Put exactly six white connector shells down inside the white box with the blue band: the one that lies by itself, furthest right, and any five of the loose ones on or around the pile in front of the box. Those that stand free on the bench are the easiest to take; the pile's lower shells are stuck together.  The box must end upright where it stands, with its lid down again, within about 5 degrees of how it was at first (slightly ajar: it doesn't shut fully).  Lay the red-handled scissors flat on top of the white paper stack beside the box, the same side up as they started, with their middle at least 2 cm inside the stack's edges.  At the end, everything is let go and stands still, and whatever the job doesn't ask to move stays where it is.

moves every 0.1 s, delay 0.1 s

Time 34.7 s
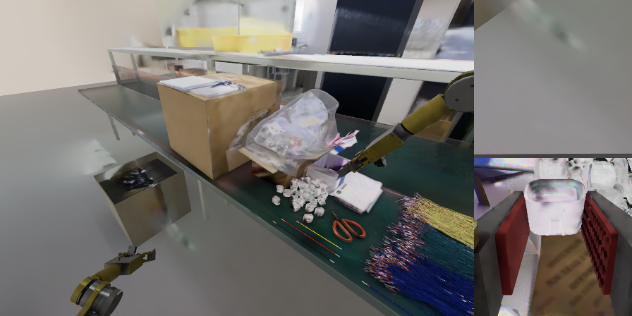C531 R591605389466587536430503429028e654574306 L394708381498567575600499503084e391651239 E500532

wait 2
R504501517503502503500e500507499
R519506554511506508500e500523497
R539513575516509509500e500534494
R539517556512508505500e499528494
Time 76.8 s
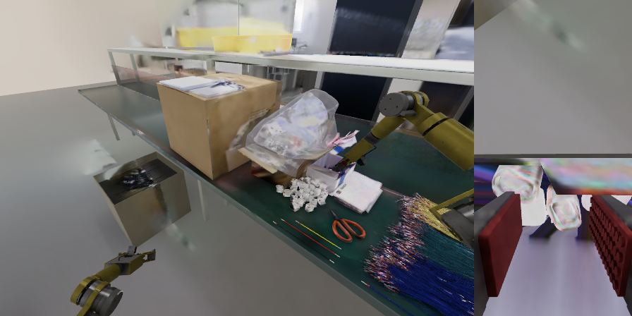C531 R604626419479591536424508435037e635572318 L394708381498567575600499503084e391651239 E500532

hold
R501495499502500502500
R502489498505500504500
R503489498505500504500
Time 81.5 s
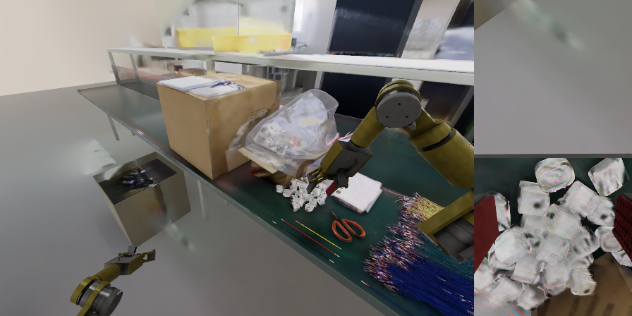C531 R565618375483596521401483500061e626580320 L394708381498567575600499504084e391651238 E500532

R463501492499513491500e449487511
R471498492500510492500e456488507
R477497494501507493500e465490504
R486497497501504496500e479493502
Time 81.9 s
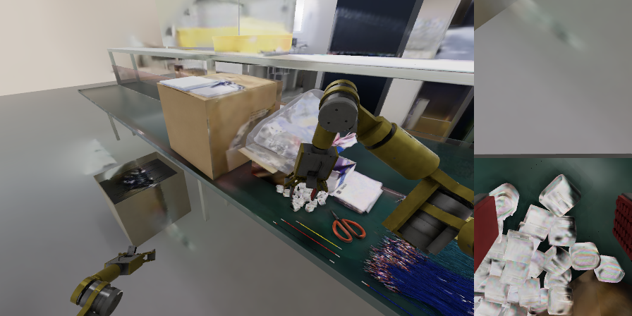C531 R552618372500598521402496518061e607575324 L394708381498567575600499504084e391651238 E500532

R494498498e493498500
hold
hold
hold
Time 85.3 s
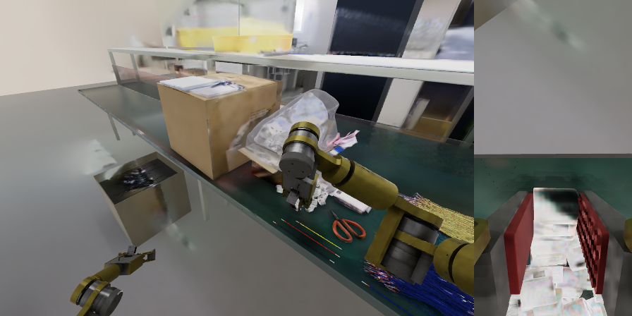C531 R552632376517593533420493560023e595590322 L394708381498567575600499504084e391651238 E500532

R500489496500498500500e495500499
R499493497
R501493497501492498500
R503489496501486496500
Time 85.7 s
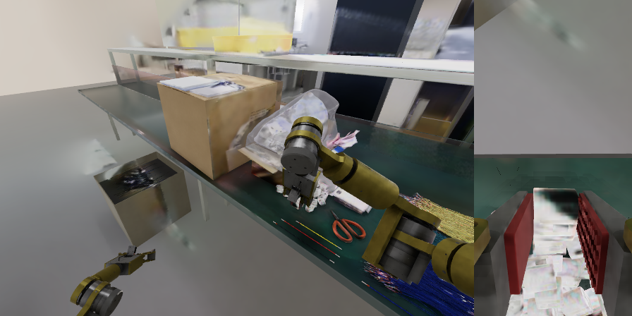C531 R551629374516593533418494557023e594590322 L394708381498567575600499504084e391651238 E500532

R503493498501492498500
R503493498501492498500
R504490496501486496500
R503493498501492498500e502504499
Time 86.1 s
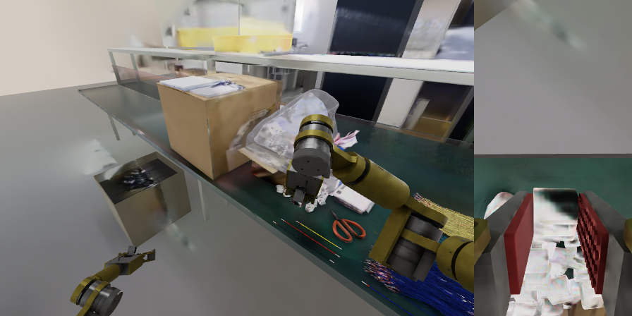C531 R552625373514592537409497541023e598589322 L394708381498567575600499504084e391651239 E500532

R503493498501492498500e501505499
R502491495501486497500
R503494497501492498500
R503493498501492498500
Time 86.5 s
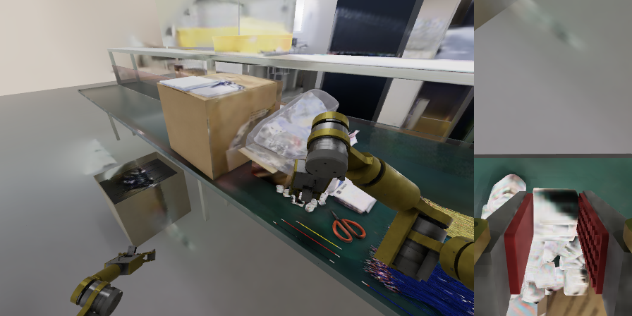C531 R554621372511591541404500526023e600589322 L394708381498567575600499503084e391651239 E500532

R504489496501487497500
R503493498501492498500e501504499
Re495507498
hold
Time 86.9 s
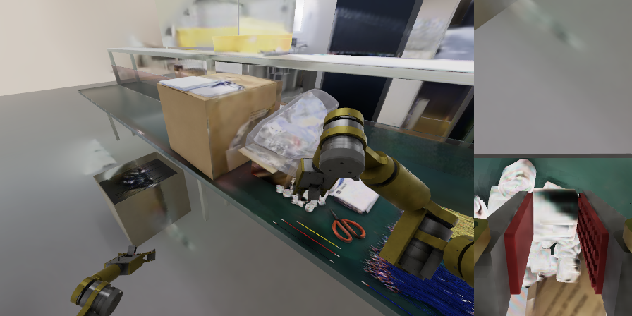C531 R555618371509590543401503514023e602589322 L394708381498567575600499503084e391651238 E500532

hold
hold
R502501501499499500500e503500500
R507503503498497500500e510499500
R513506506496493499500e519497500
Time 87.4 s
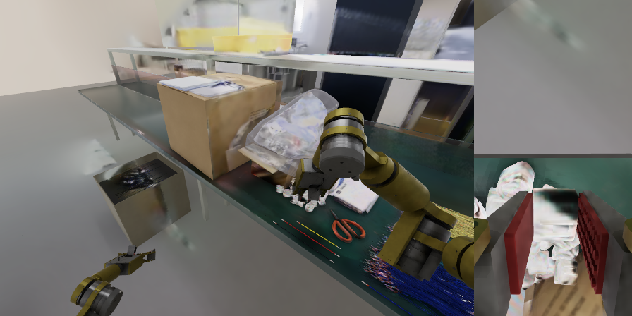C531 R555619371508590542401503512023e603589322 L394708381498567575600499504084e391651238 E500532

R519508509495490499500e528495499
R524506511495489500500e536493497
R528504512494487501500e541490495
R531501513495486503500e544489492
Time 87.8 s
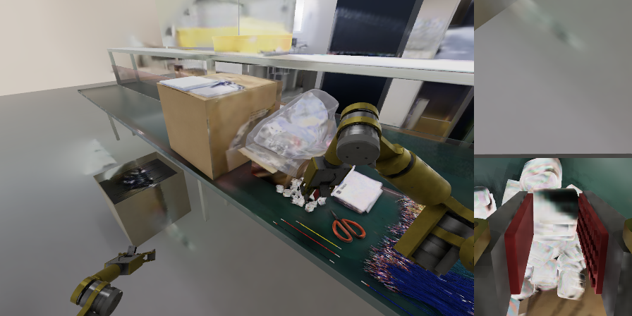C531 R563622375501593536400503494023e616587321 L394708381498567575600499504084e391651239 E500532

R534496514497487505500e547488488
R533491513499487506500e547486486
R533486512501487506500e546484483
R531481513503488507500e542484481
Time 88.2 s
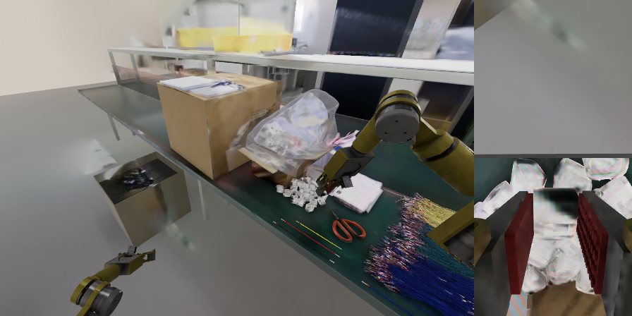C531 R575619380486594531404495471023e635581316 L394708381498567575600499504084e391651239 E500532

R528476513505489508500e537486480
R525475511506491507500e532487481
R521477508506494505500e526489483
R516482506505496504500e518492487
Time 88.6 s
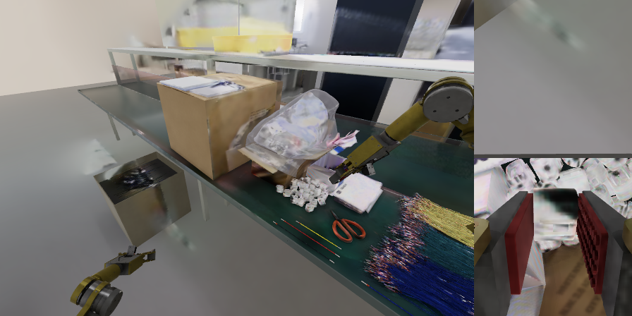C531 R585610385470589534412488455023e650575309 L394708381498567575600499503084e391651239 E500532

R510489504503498502500e511496492
R505496502e504498497
hold
hold
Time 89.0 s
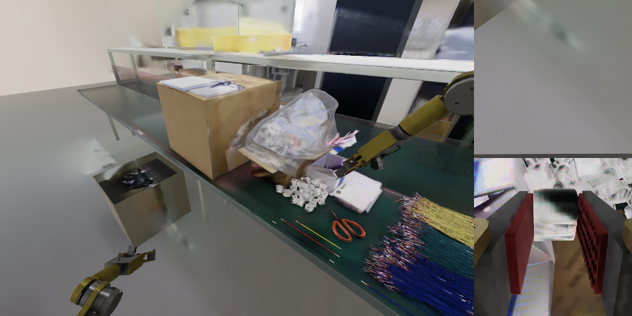C531 R589605387467587536413487452023e654573306 L394708381498567575600499503084e391651239 E500532

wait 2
R501501504501499500500e502502499
R504502514504497501500e504503497
R508504526507495501500e506505495
R515507535510494500500e507505494
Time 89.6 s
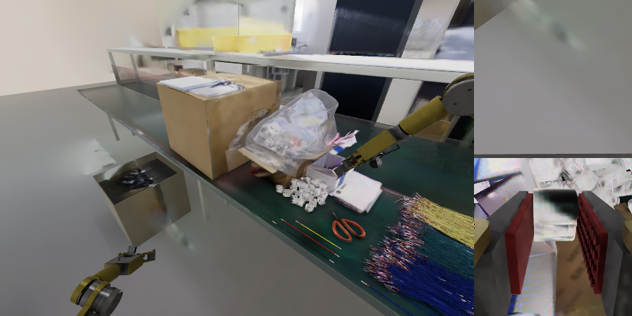C531 R590605391464585539416489448023e655574305 L394708381498567575600499503084e391651239 E500532

R521507540512494499500e509506492
R526508540513495498500e508505492
R527507536512496497500e508505492
R525506528509498497500e505503495
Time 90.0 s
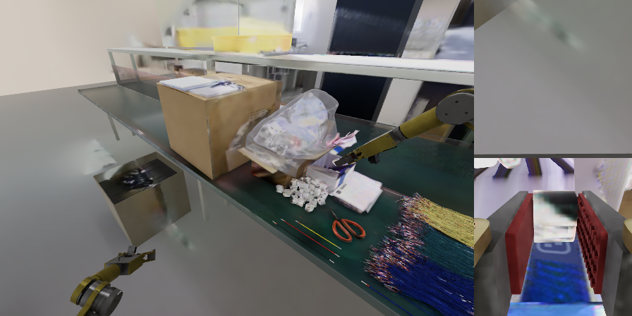C531 R598608409461577551421501439023e658576303 L394708381498567575600499503084e391651239 E500532

R516504516505499498500e503503497
R507503505e501501499
R501501501
hold
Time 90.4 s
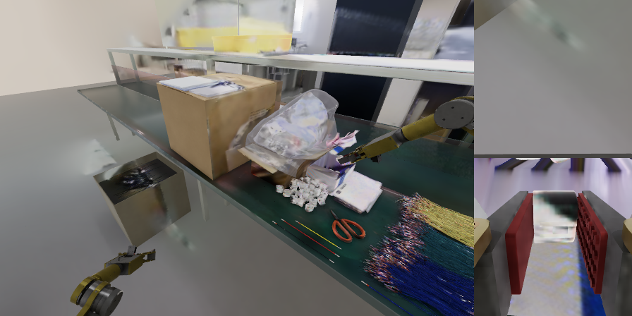C531 R604609415463574555422507438023e659576302 L394708381498567575600499503084e391651239 E500532

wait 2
R499506500497499499500
R497511500495498498500
R495510501494498498500
R495511501494498498500
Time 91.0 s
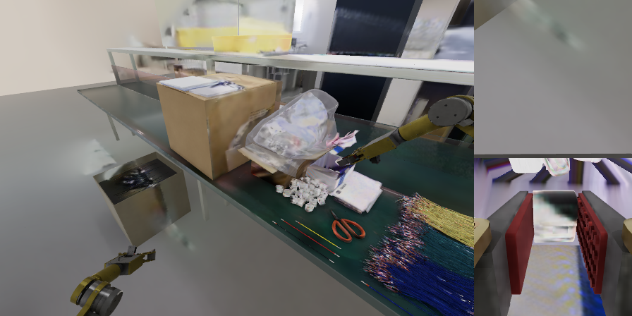C531 R604613415464579550423505436022e656574305 L394708381498567575600499503084e391651239 E500532

R494510501494498498500
R494511500493498498500
R495511501494499498500
R494510501494498498500
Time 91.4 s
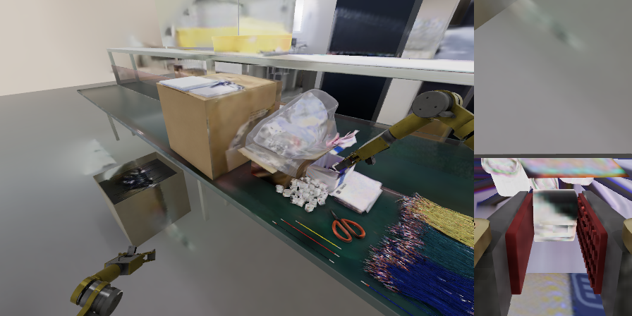C531 R602618415465584542425502434022e650571310 L394708381498567575600499504084e391651239 E500532

R494511501494498498500
R495512501494499498500
R495509500495498499500
R496506500496499499500
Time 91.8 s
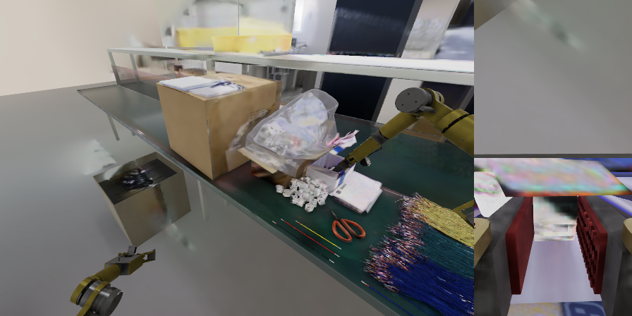C531 R600623415467589532427497431022e641567315 L394708381498567575600499504084e391651239 E500532

R497506500496499499500
R497506501497499499500
R497502501498500499514
R499500500499500500512
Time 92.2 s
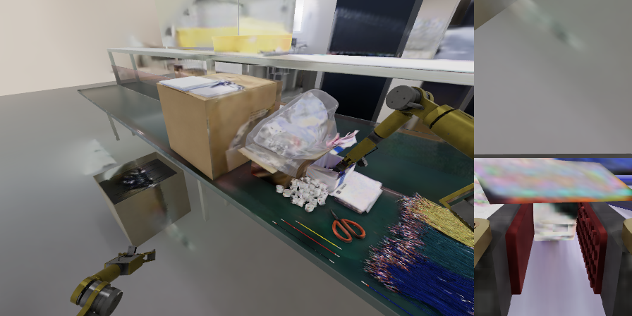C531 R599625415468590528428495431023e636564318 L394708381498567575600499504084e391651239 E500532

R499500500500499500509
hold
hold
hold
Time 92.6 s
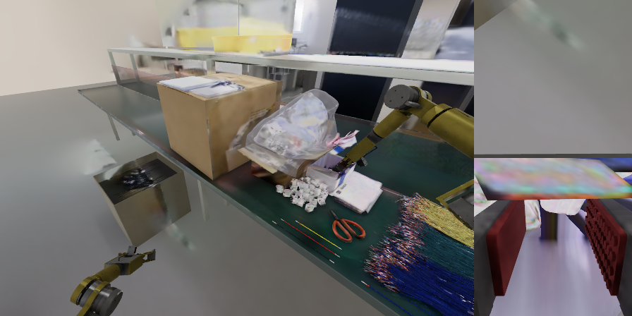C531 R599626415468591527428495431033e635564318 L394708381498567575600499504084e391651239 E500532

R502495500503501501500
R504490500506502502500
R507490499506502502500
R506490499506502502500
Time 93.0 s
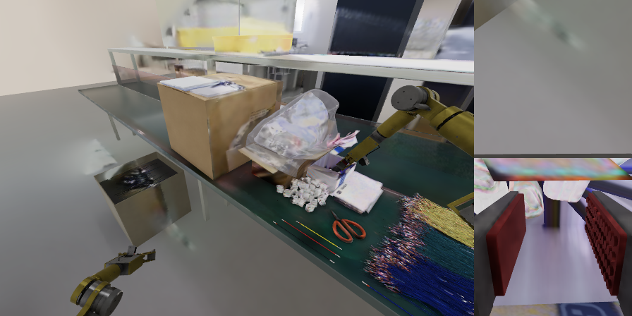C531 R600622415467588533427498432033e641567315 L394708381498567575600499503084e391651239 E500532

R505490499507502502500
R506490499507501502500
R506490499506501502500
R506490500506502502500
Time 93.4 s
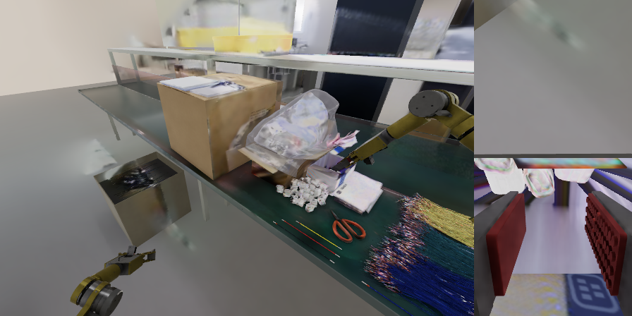C531 R602617415464583543425502433033e650571309 L394708381498567575600499503084e391651239 E500532

R505490500506502502500
R505490499506502502500
R506489498506502502500
R507490498506502502500
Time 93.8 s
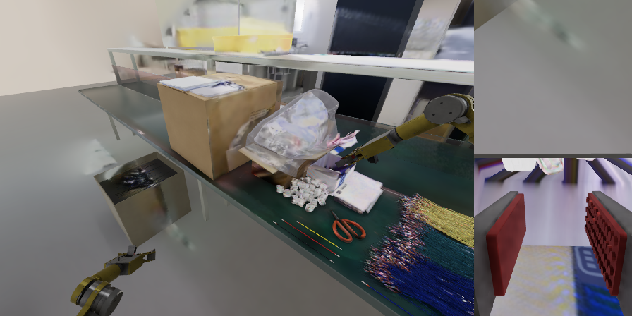C531 R603612415463577551423505436033e657575304 L394708381498567575600499504084e391651239 E500532

R507491497507501504540
R507492495508500506540
R508493494507501506540
R508495492507501506520
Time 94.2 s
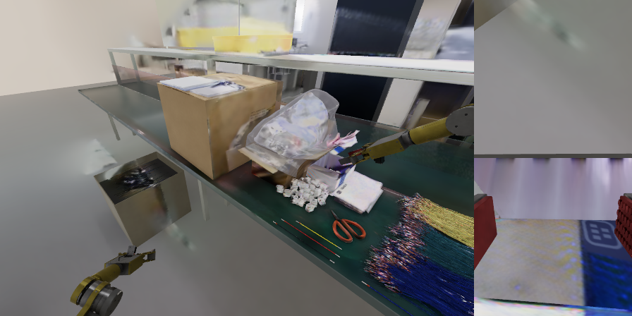C531 R606607414458568560422507438069e664579296 L394708381498567575600499503084e391651239 E500532

R505499495504500504509
R503503498
hold
hold
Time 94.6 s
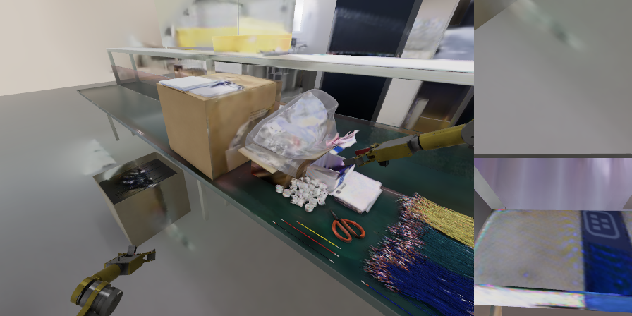C531 R607606412455563564421506439082e668582290 L394708381498567575600499504084e391651239 E500532

hold
R484492491500498501500e500499501
R451477468499495504500e500499500
R431469449498493506500e501499499
R446477456499494504500e501499499
R478491481e501500499
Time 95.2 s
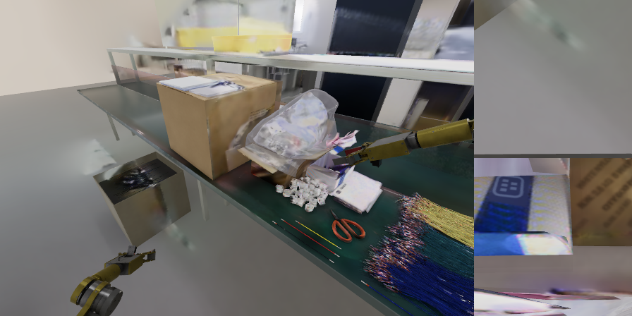C531 R587597398447561559425500433082e668582290 L394708381498567575600499503084e391651239 E500532

R496498496
hold
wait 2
R497504504
R494507507500500499500
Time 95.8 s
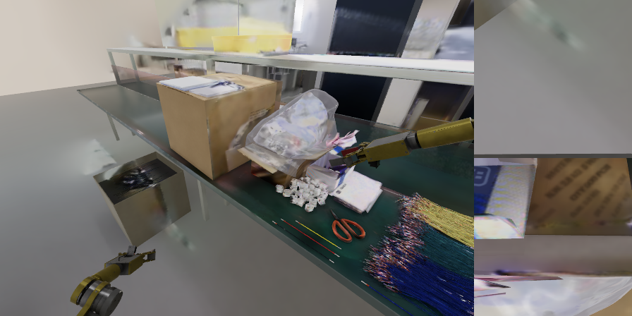C531 R584595395446561558426499432082e668582291 L394708381498567575600499503084e391651239 E500532

R493509507499500499500
R493509507498500499500
R498510501498500498500
R503510495497500497500
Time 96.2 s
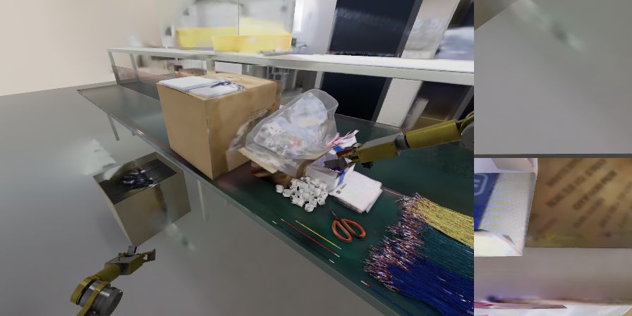C531 R581599398447562558426500432082e666583293 L394708381498567575600499503084e391651239 E500532

R506512494496500496500
R505511494496500496500
R505511494496500497500
R505511495496500497500
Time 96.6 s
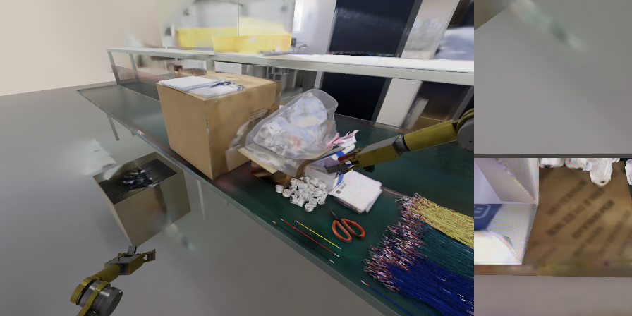C531 R584604395451569554426500432083e665581294 L394708381498567575600499503084e391651239 E500532

R505512495496500496500
R504511495496500496500
R504511495496500496500
R503511496496500496500
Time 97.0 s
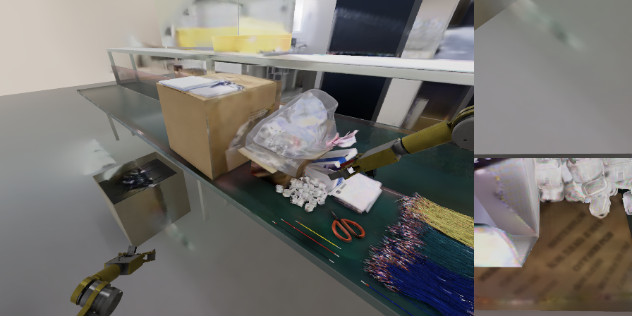C531 R586610392456576548426500432083e664579296 L394708381498567575600499504084e391651239 E500532

R503512496495500496500
R503512496496499497500
R501506499
R502497497499500499494
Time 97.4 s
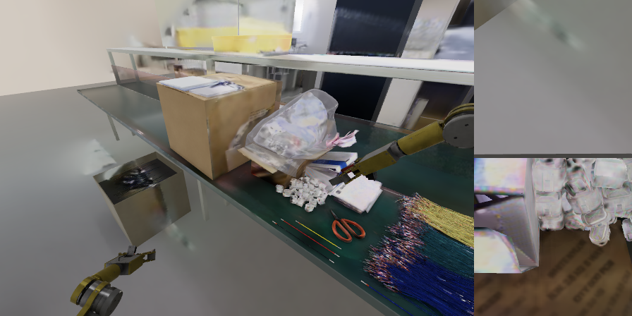C531 R588614391459580544426500432083e663578297 L394708381498567575600499503084e391651239 E500532

R505491495499500499494
R503493497500500500488
R503493497500500499488
R504490495499500499489
